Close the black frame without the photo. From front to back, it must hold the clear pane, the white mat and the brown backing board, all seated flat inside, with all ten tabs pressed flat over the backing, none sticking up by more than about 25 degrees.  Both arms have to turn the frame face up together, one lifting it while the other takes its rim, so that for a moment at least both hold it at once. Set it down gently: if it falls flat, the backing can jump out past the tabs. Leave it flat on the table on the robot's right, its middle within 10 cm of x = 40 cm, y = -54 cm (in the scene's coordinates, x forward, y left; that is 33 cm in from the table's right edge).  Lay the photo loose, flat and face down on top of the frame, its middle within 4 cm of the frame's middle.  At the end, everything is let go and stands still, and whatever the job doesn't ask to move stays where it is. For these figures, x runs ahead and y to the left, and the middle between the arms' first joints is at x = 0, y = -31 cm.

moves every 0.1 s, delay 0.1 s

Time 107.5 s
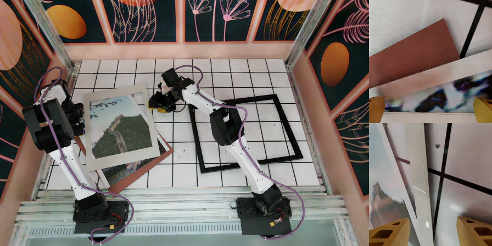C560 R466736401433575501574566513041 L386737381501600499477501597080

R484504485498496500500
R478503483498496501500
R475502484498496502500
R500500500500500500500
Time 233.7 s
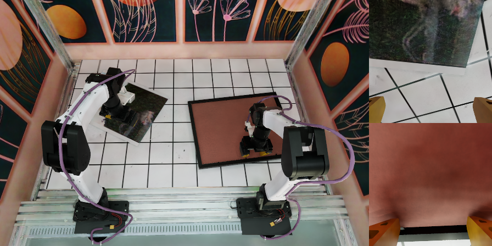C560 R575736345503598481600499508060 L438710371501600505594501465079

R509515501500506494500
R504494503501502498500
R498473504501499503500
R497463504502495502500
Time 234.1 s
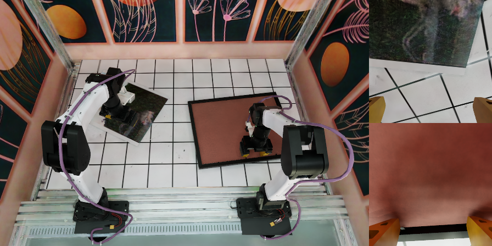C560 R575735346503598481600499507060 L438710371501600505594501465079

R497456498501492502500
R484467484499487502500
R471478475498483503500
R473487477497485503500
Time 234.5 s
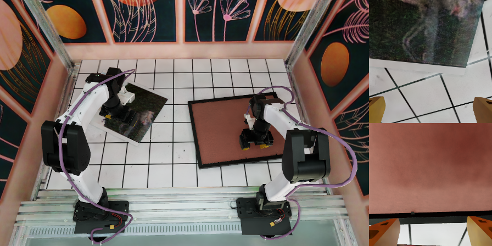C560 R570726349503599486598500519060 L438710371501600505594501465079

R471492477498486504500
R469496477498487505500
R468497477499487505500
R467499477499487506500
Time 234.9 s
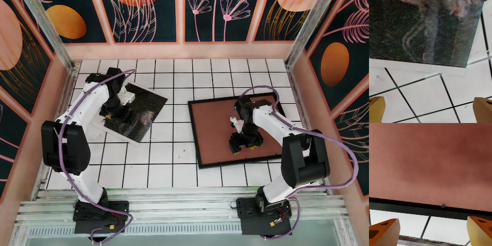C560 R559726345502599486593503536060 L438710371501600505594501465079

R471500481500489505500
R473500485501491505500
R478500488502493505500
R484503490502496504500
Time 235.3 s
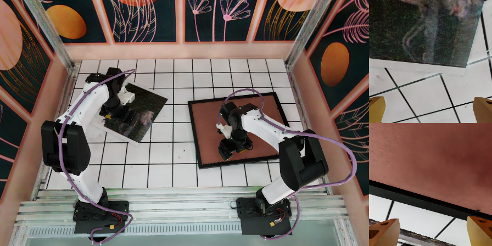C560 R550727341501599486587506549060 L438710371501600505594501465079

R488505491501498504500
R490505492501499503500
R492504494501499503500
R496506494
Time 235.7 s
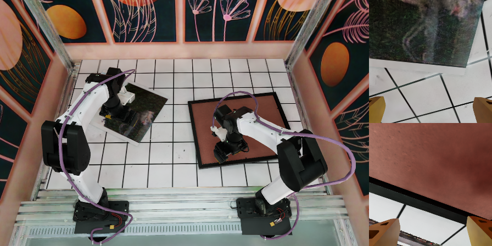C560 R546728340500599487584507553060 L438710371501600505594501465079

R499508494
R501510494
R500510495
R500508495
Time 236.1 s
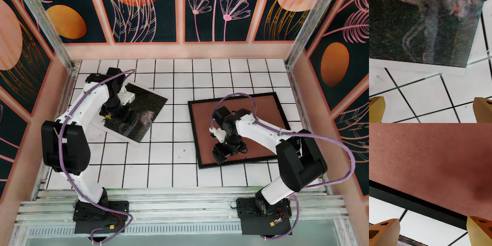C560 R546730340499599488584507554060 L438710371501600505594501465079

R501506494
R501505493498502500500
R502504493497502500500
R502504493497502500500
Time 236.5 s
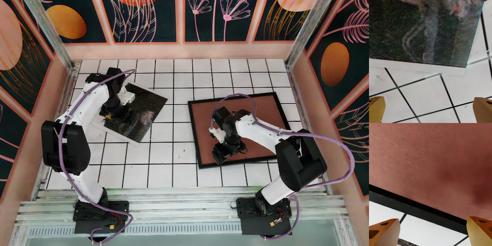C560 R545731340499599489584507554060 L438710371501600505594501465079

R502503493498502500500
R502503494
R501501496
hold
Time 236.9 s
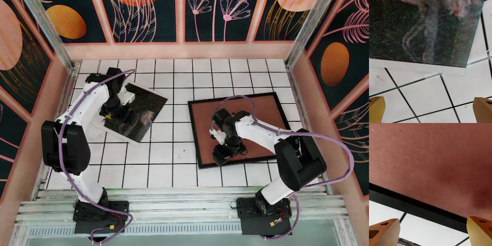C560 R546732339499599486585508553060 L438710371501600505594501465079

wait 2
R499502501499500500500
R498505502498500499500
R498507503496500498500
R498509504496500498500
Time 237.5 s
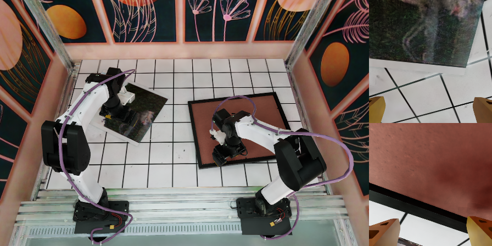C560 R546733338499599485585509552060 L438710371501600505594501465079

R498508505497500498500
R497506508498499498500
R497503508
R497501508
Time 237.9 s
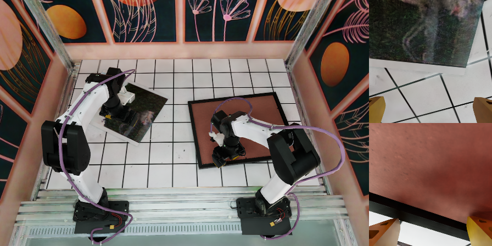C560 R546735337502598480585509551060 L438710371501600505594501465079

R497501508
R497501508
R497501508
R497501508
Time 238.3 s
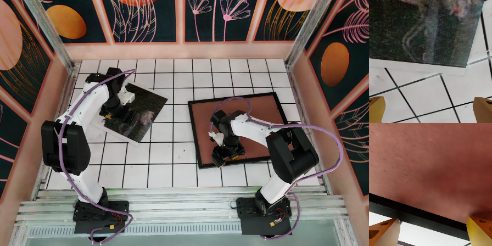C560 R546735338502598479585509551060 L438710371501600505594501465079

R498501507
R499501505
R499501505
R499501504
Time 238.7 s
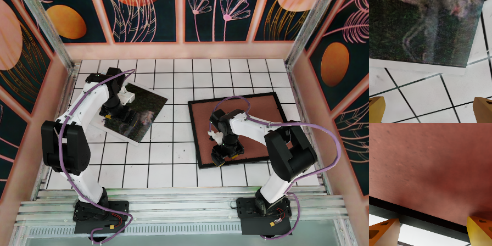C560 R546735338503598479585509551060 L438710371501600505594501465079

R499501504
R501502504502506500500
R502503504502512499500
R502504504502517498500
R503504503502521497500
R504505504502525497500
R505506504502527497500
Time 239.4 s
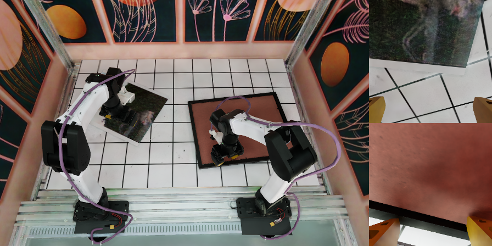C560 R545735338501598478591508540060 L438710371501600505594501465079

R506507505502527496500
R507508504502528495500
R507509504502524495500
R508510502502518494500
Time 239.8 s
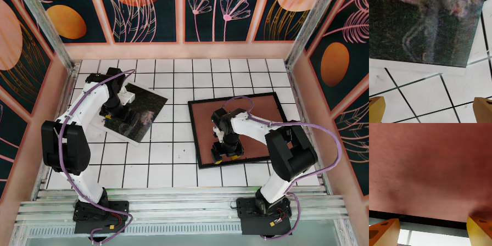C560 R545736340499598480597506522060 L438710371501600505594501465079

R511511498501511492500
R513513497501508490500
R515515496501506488500
R518517496500504486500
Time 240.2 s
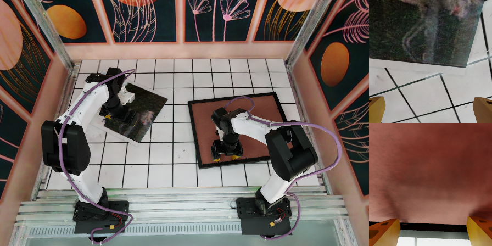C560 R545736341499598482599503514060 L438710371501600505594501465079

R518517496500505487500
R518517496499505487500
R518517496499506488500
R517517496499506489500
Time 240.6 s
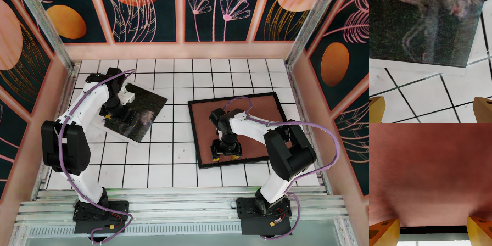C560 R545736341503598482599499511060 L438710371501600505594501465079

R517517496499507489500
R517517496499508489500
R517517496499508489500
R517517497499507489500
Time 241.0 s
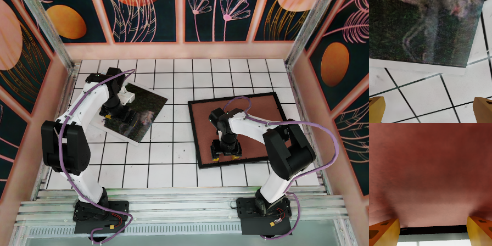C560 R545736341503598482600499509060 L438710371501600505594501465079

R507495500499504496500
R498472503500500503500
R499463503500497502500
R503455499499493501500
